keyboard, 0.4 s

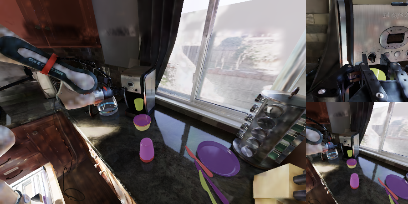R -200 261 667, 60 12 79, 80 0 -60, 30. Camera 504, 0 48 88, 100 0 0

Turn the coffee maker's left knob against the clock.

> f1
